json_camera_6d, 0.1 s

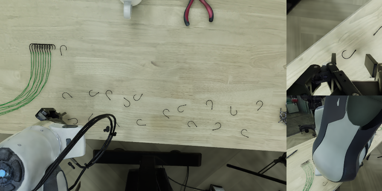R -206 77 744, 2 -12 99, -74 -67 -6, 54. Camera 751, -2 15 -99
{"arm": {"position": [-0.206, 0.077, 0.744], "rotation": [-0.677, 0.729, 0.104, -0.736, -0.674, -0.062], "gripper": 0.054}}

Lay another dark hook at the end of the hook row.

{"arm": {"position": [-0.206, 0.080, 0.748], "rotation": [-0.526, 0.840, 0.130, -0.850, -0.523, -0.062], "gripper": 0.054}}
